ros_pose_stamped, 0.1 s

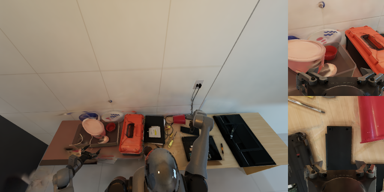R 528 -465 45, 0 0 -100, 96 -27 0, 84. L 302 461 273, 78 -30 -55, -36 -93 0, 103. Camera -75 68 1272, 68 -3 -73, -5 -100 -1
right_pose: {position: {x: 0.5281, y: -0.4650, z: 0.0453}, orientation: {x: 0.795, y: 0.606, z: 0.002, w: 0.000}}
right_gripper: {position: 0.0836}
left_pose: {position: {x: 0.3016, y: 0.4610, z: 0.2735}, orientation: {x: 0.866, y: -0.163, z: 0.465, w: 0.085}}
left_gripper: {position: 0.1032}

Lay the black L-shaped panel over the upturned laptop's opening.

right_pose: {position: {x: 0.5270, y: -0.4655, z: 0.0095}, orientation: {x: 0.802, y: 0.598, z: 0.002, w: -0.003}}
right_gripper: {position: 0.0843}
